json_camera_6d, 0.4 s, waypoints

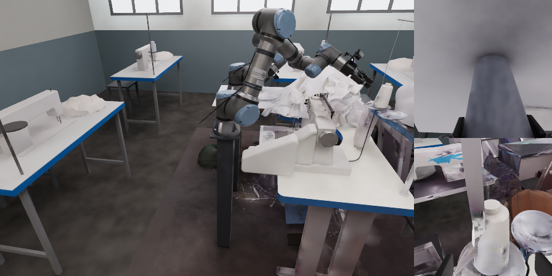R 849 -275 1364, 71 67 -21, -58 40 -71, 87. L 514 -537 2578, -69 66 29, 8 47 -88, 69. Camera 812, -2 -88 -48
{"right": {"position": [0.849, -0.275, 1.364], "rotation": [0.394, -0.627, -0.673, -0.579, 0.399, -0.711], "gripper": 0.087}, "left": {"position": [0.514, -0.537, 2.578], "rotation": [0.715, 0.586, 0.381, 0.079, 0.473, -0.877], "gripper": 0.069}}

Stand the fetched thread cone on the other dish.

{"right": {"position": [0.848, -0.295, 1.369], "rotation": [0.435, -0.595, -0.676, -0.553, 0.416, -0.722], "gripper": 0.088}, "left": {"position": [0.516, -0.573, 2.549], "rotation": [0.737, 0.560, 0.378, 0.090, 0.474, -0.876], "gripper": 0.029}}
